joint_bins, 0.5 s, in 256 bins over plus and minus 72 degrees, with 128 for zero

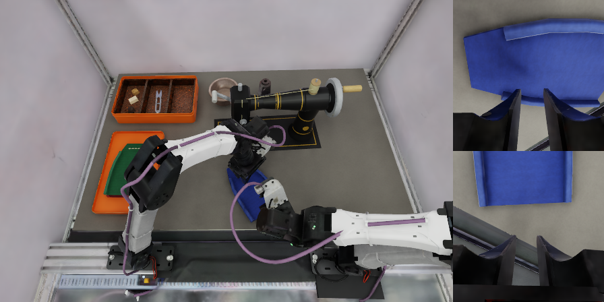R joints 78 65 35 -37 32 39, 112 -105 67, 57 22 -79, 50 -86 11, 26. L joints -48 119 90 -50 7 -3, 255 -8 40, 2 -23 -97, -71 -69 15, 27. Camera -100 10 858, 49 4 -87, 2 -100 -4

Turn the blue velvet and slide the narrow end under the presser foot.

89 107 118 148 98 80 71 116 107 98 143 101 48 76
